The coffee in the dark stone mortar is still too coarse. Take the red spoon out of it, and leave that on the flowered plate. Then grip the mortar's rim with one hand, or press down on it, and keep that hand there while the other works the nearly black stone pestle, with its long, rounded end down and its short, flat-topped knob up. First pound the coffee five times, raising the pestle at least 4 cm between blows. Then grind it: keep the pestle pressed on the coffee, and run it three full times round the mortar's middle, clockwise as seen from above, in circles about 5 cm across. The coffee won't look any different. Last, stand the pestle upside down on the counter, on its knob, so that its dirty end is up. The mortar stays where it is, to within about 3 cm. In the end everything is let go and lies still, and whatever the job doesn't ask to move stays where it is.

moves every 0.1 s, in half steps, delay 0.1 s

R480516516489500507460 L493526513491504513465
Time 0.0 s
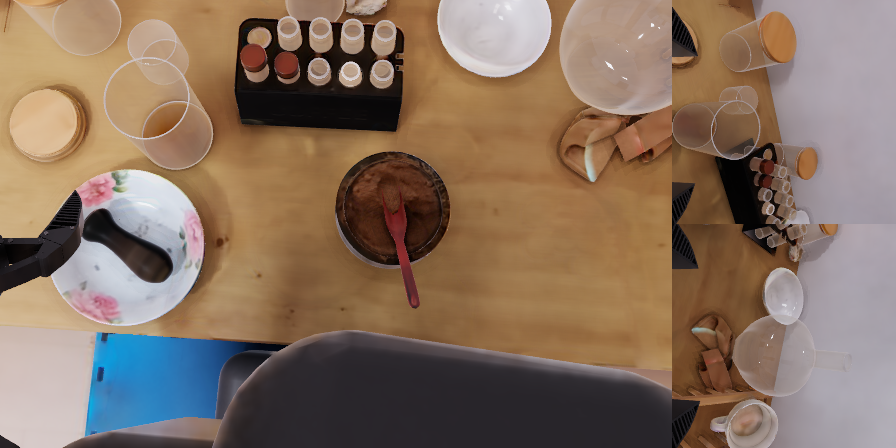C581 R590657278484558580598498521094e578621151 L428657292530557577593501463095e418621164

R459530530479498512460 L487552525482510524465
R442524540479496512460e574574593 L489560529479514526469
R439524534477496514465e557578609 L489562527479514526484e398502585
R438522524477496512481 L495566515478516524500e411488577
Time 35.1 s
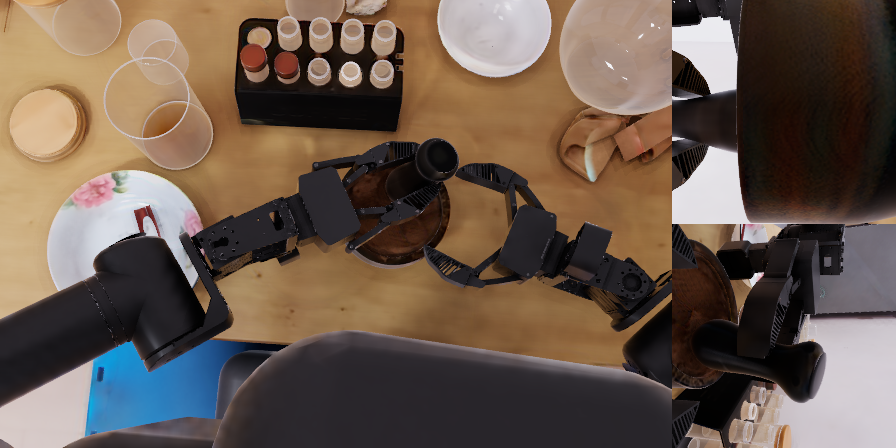C581 R522695291409510541541500591095e609637216 L527682296591510540460499592035e403641229

R506514497 L496512438
R506514497 L473514436
R506514497 L447512469
R506514497 L437510494
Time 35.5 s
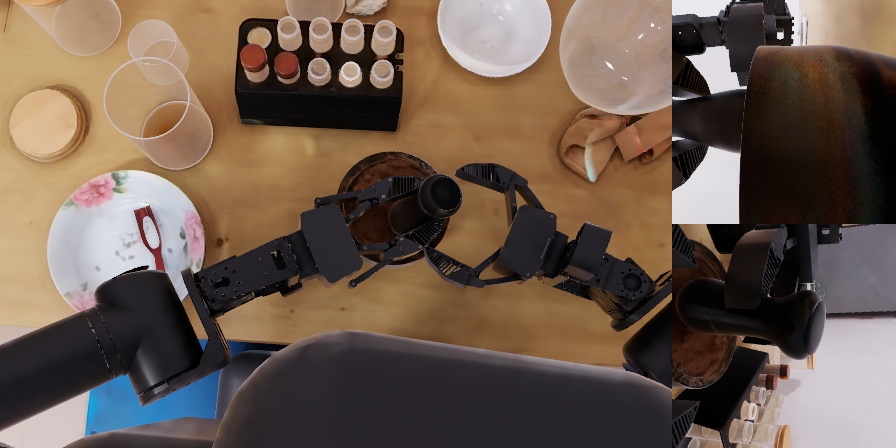C581 R522695291409510541541500591095e609637216 L524682286592509539461500592035e401640226

R506514497 L449508531
R506514497 L465504554
R506514497 L497504565
R506514497 L522502562502498502490
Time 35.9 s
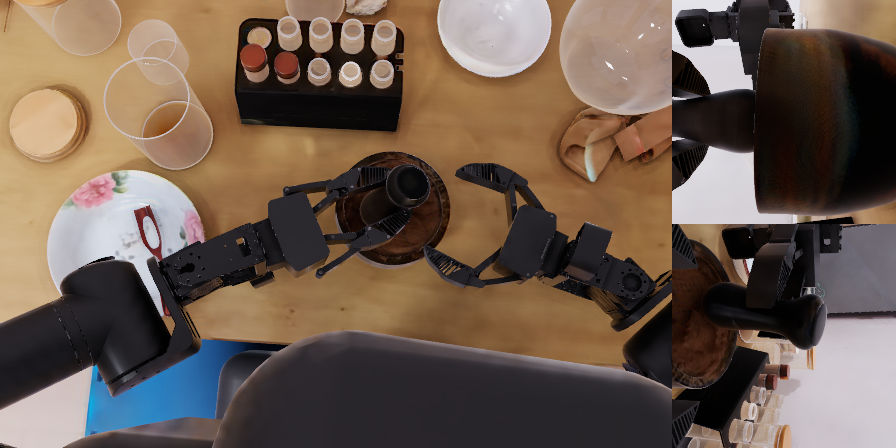C581 R522695291409510541541500591095e609637216 L518682293592510539461500592035e399638228

R506514497 L547504531
R506514497 L555506506
R506514497 L545510469
R506514497 L529512447
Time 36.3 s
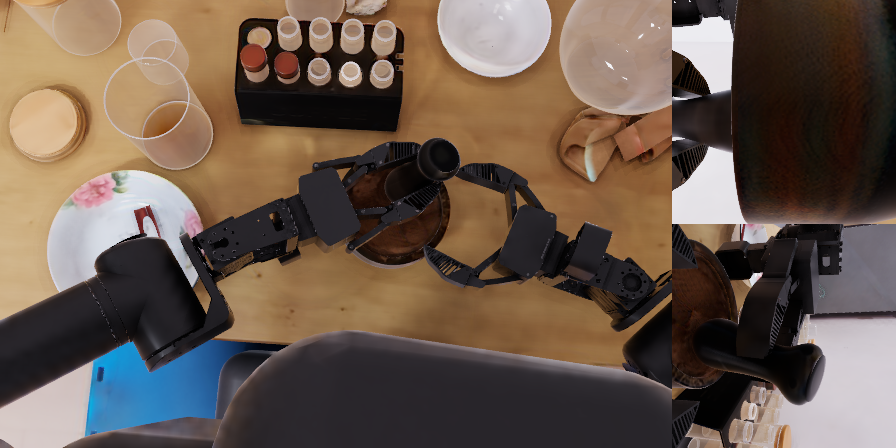C581 R522695291409510541541500591095e609637216 L527682296591509540460499592035e403642229

R506514497 L496512438
R506514497 L471514437498502500490
R506514497 L447512469
R506514497 L441510494
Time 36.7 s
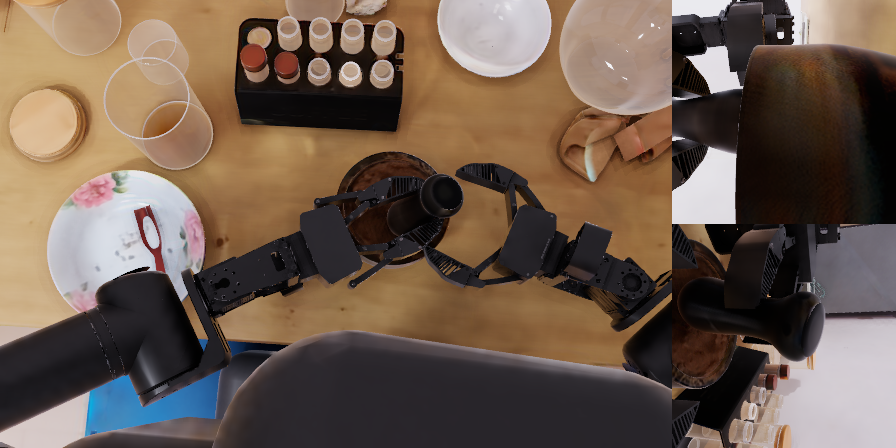C581 R522695291409510541541500591095e609637216 L524682286592507539461499592035e401640226

R506514497 L456510506
R506514497 L487462511
R506514497 L505414514
R506514497 L507418513
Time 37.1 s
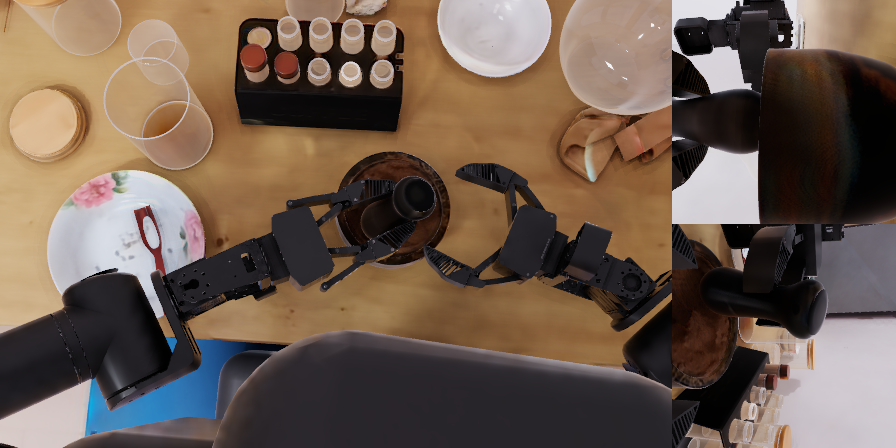C581 R522695291409510541541500591095e609637216 L519677287591511540460500592035e395636226

R506514497 L505460508
R506514497
R506514497
R506514497
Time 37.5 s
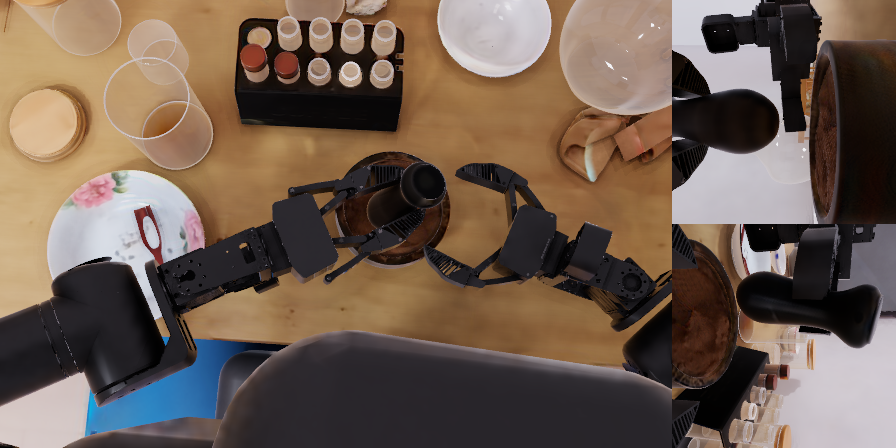C581 R522695291409510541541500591095e611635215 L519672288591509539460499592035e392632227

R506514497
R506514497
R506514497
R506514497
R506514497
R506514497
R506514497
R506514497
R517488492 L488498483490510499490
R531462487 L476496466480520498490
R527450487 L477494470484518500490
R535460484 L479496470486516501490
R552468477 L476500464480520502490
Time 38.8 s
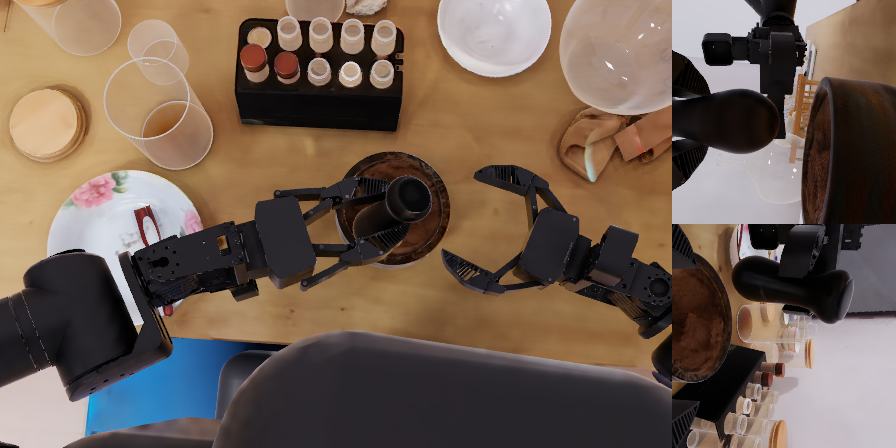C581 R528688288409512540541500591095e618629213 L515671282596513526473512595035e388627229

R554478478 L477502468482518502490
R552478477 L477504472484516502490
R558476474 L476512466480520502490
R554480478 L479514470482518504490
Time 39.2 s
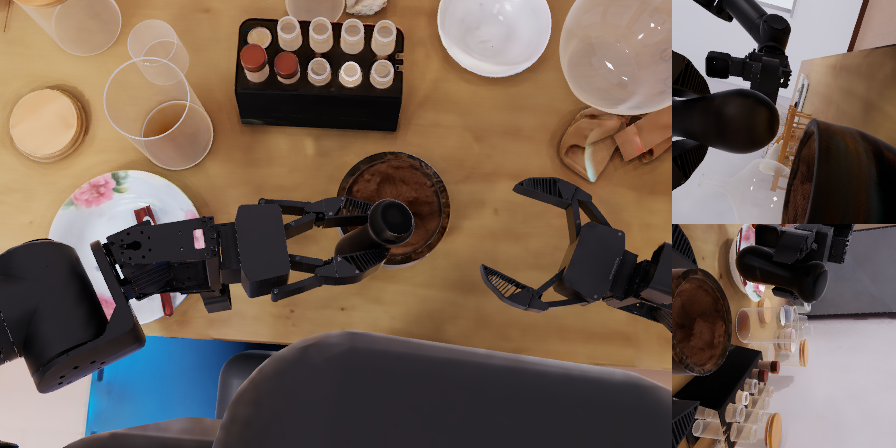C581 R540683283409512541541500591095e623622210 L510672274598517510486526596035e384622230

R527490489e509484485 L489510487446500500490
R506496497e501498488 L495504494405484496490
L501496494395482493490
L502498498395482493490
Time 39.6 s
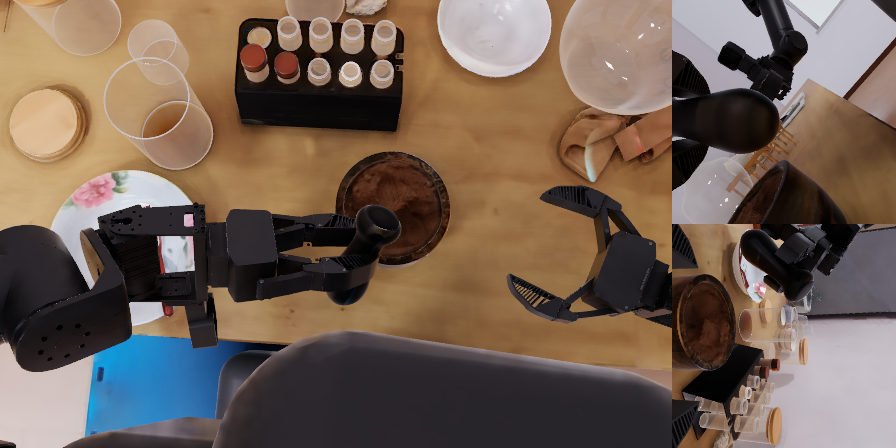C581 R543682281409512541541500591095e625619208 L508673273598518506482575564035e384620232

L500500502397482494490
L498502502395482495490e512520499
L498502502395480495490e516524494
L498504500393480493490
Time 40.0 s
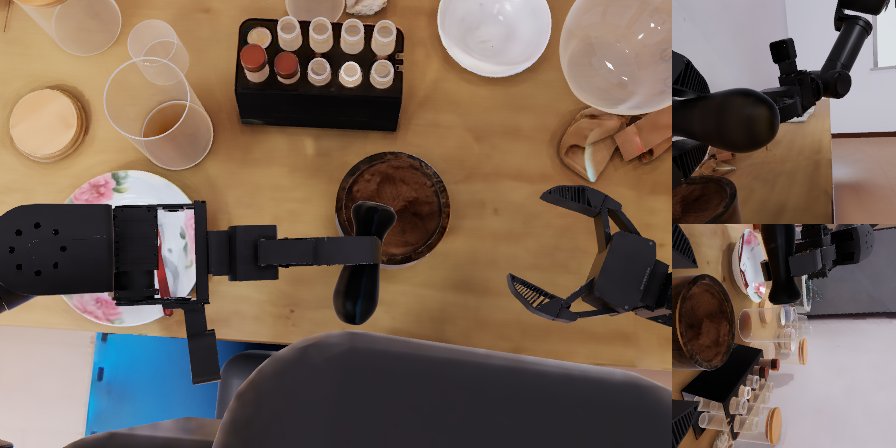C581 R543682281409512541541500591095e625619208 L509672273598519507482598489035e385622233

L498508496393480493490
L497508494393480493490
L499506490393482493490
L499508490393482493490
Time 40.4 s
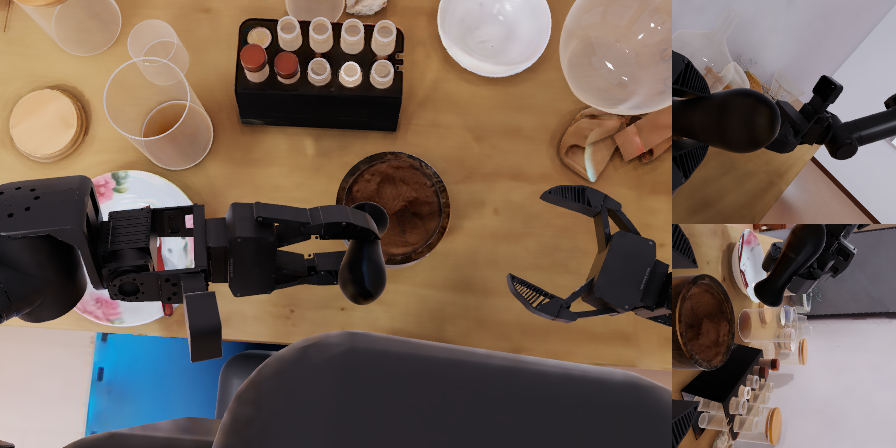C581 R543682281409512541541500591095e625619208 L508673275598519507494560420035e387625232

L487520471426502502490e498502484
L479528448460522504490e501504492
L474538462471524507490
L475544468471524509490
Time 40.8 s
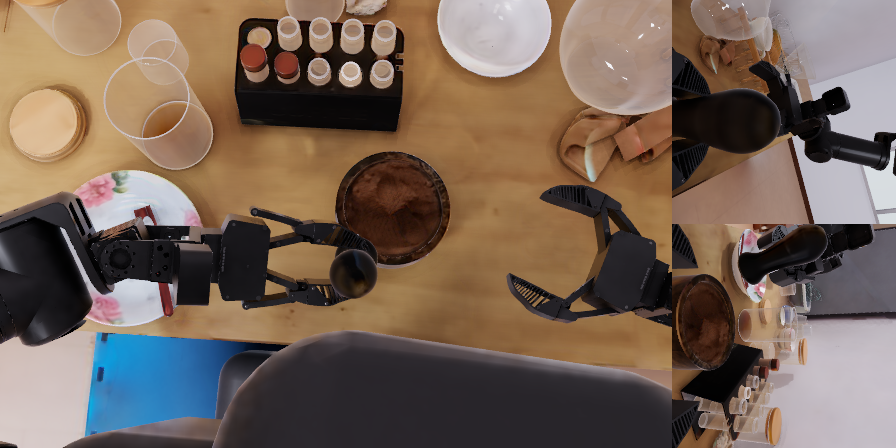C581 R543682281409512541541500591095e625619208 L505678267597523490485522404035e387626231

L481550476473524509490
L486554477473524511490
L491562487481516508490
L493568491488508505490
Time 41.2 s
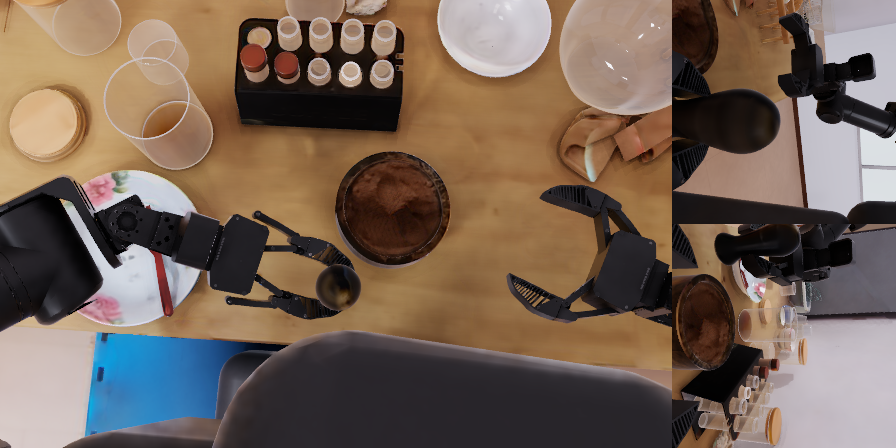C581 R543682281409512541541500591095e625619208 L501689263592526470468504405035e392630234

L493570489490506503490
L495540492e525526493
L498532498e521522492
L500534500
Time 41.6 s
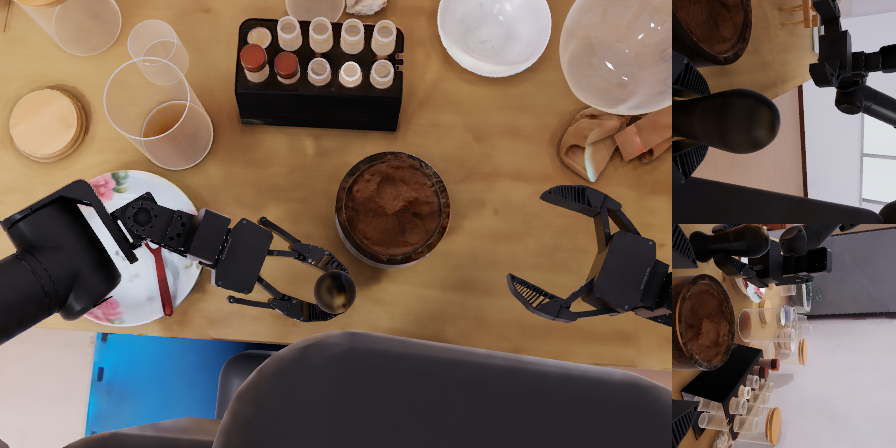C581 R543682281409512541541500591095e625619208 L501699262591526467466499406035e398636235

L500540496
L499532494
L499526494
L500520496
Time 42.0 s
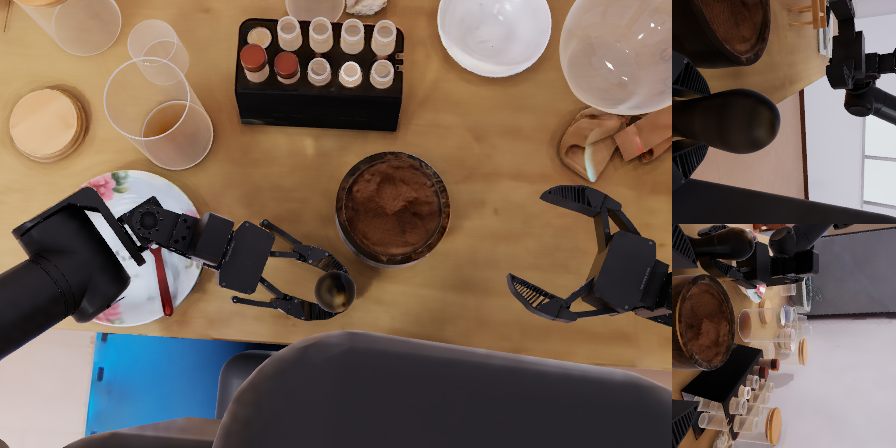C581 R543682281409512541541500591095e625619208 L500706262591526467466499406035e402640235

L500516496
L500512496
L499510494
L499510494
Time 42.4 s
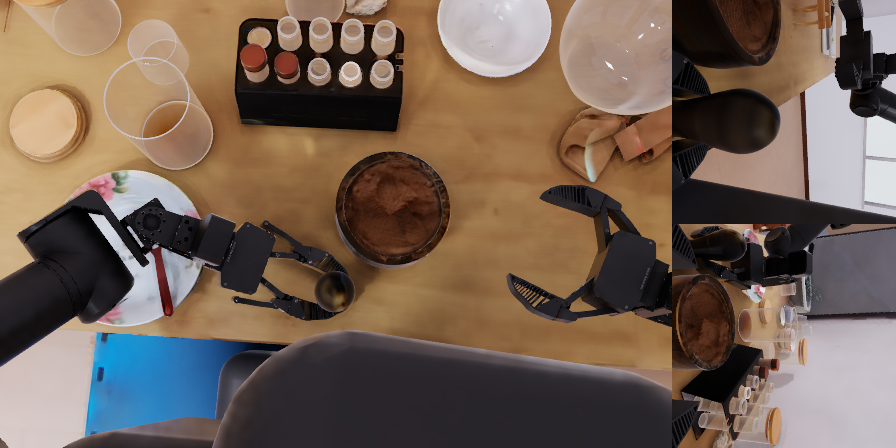C581 R543682281409512541541500591095e625619208 L500708262591526467466499406035e404641235

L499512494
L502512496
L499508494
L497506494
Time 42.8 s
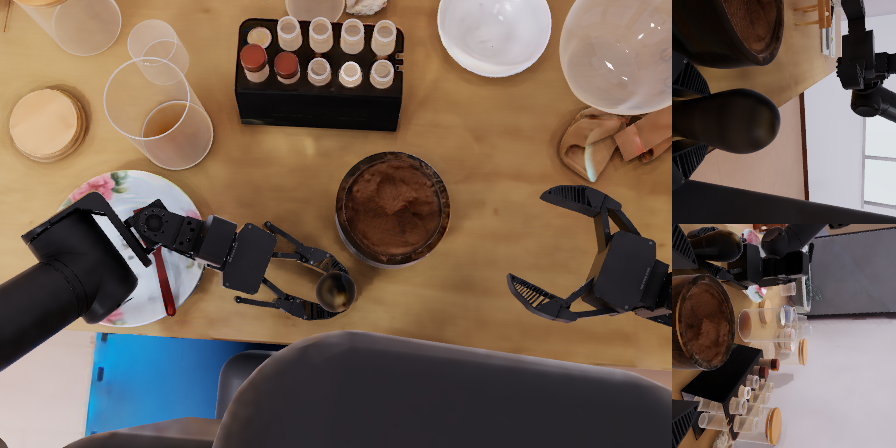C581 R543682281409512541541500591095e625619208 L501710262591526467466500406035e406642235

L497504494
L497504494
L495506494
L495504494
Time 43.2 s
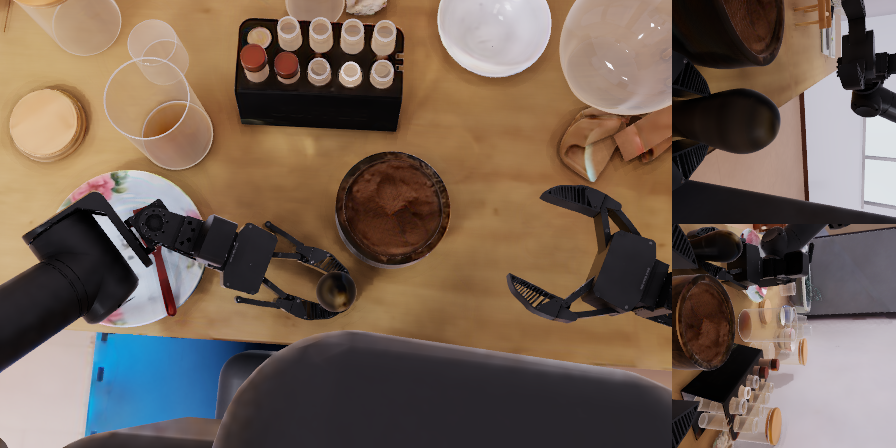C581 R543682281409512541541500591095e625619208 L501710262591526467466500406035e406642235

L497506494
L498504496
L498502496
hold
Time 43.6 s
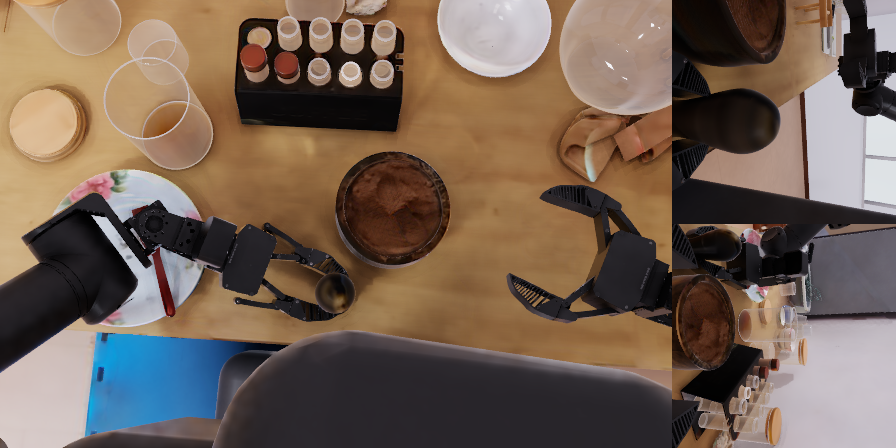C581 R543682281409512541541500591095e625619208 L501710262591526467466499406035e406642235

hold
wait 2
L502500498500500500534
L502500500500500500534
L500500500500500500531
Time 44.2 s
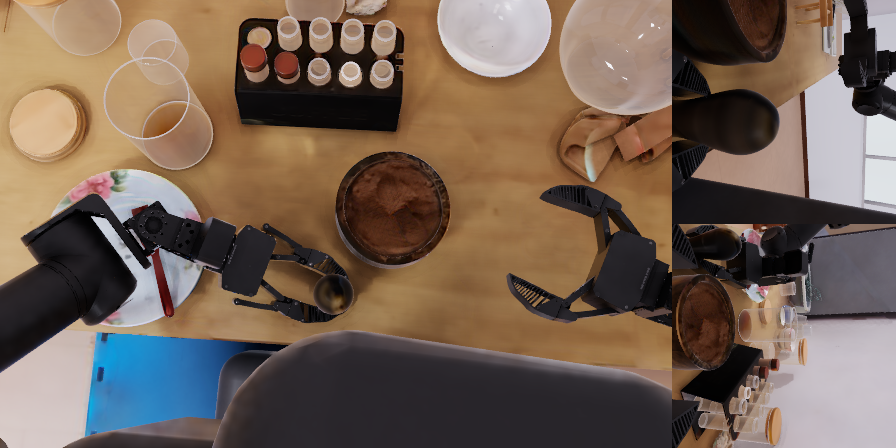C581 R543682281409512541541500591095e625619208 L500710262591526467466499406053e406642235

L500502500500500502514
hold
hold
hold
